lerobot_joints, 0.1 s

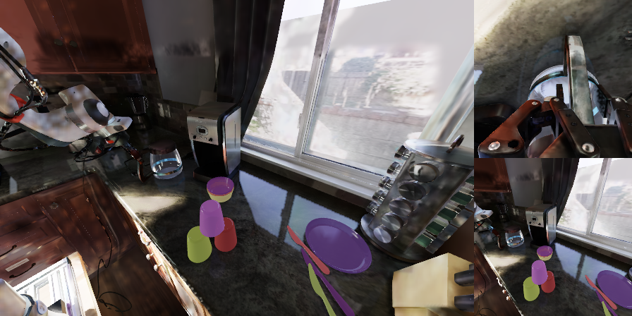R joints -12 -2 57 -137 -28 149 67, 415 370 134, 36 0 -93, -1 100 0, 41. Camera 218 -415 504, 67 57 -48, 65 -76 0
{"j1.pos": -11.7, "j2.pos": -2.1, "j3.pos": 56.7, "j4.pos": -136.7, "j5.pos": -28.4, "j6.pos": 148.6, "j7.pos": 66.9, "grip.pos": 47}

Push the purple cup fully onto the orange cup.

{"j1.pos": -11.8, "j2.pos": -2.8, "j3.pos": 56.6, "j4.pos": -136.2, "j5.pos": -28.2, "j6.pos": 148.2, "j7.pos": 67.1, "grip.pos": 60}
